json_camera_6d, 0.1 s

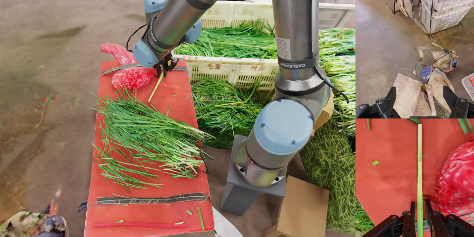R -63 -184 1016, -1 56 83, -95 -27 18, 21. L -324 427 31, -47 37 80, 29 -79 54, 87. Camera 1120, 1 -56 -83
{"right": {"position": [-0.063, -0.184, 1.016], "rotation": [-0.324, 0.784, -0.530, -0.946, -0.271, 0.177], "gripper": 0.021}, "left": {"position": [-0.324, 0.427, 0.031], "rotation": [-0.832, -0.487, -0.266, 0.290, -0.790, 0.540], "gripper": 0.087}}

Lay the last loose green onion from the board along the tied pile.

{"right": {"position": [-0.063, -0.183, 1.018], "rotation": [-0.324, 0.784, -0.530, -0.946, -0.271, 0.177], "gripper": 0.021}, "left": {"position": [-0.324, 0.427, 0.031], "rotation": [-0.832, -0.487, -0.266, 0.290, -0.790, 0.540], "gripper": 0.087}}
